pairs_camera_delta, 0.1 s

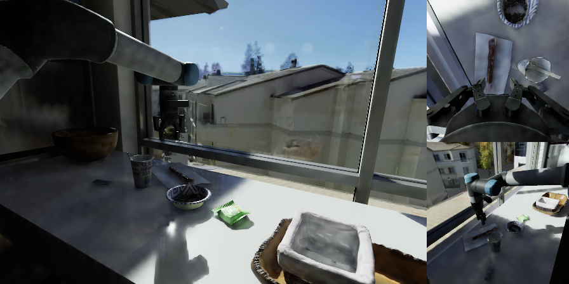R -185 -20 983, -2 98 21, -76 12 -63, 60. Camera 380, 2 -97 -22

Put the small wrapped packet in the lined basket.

position x=-88 y=-10 z=-30 rotation rx=+0.8 ry=-14.5 rz=-3.5 grip=+1
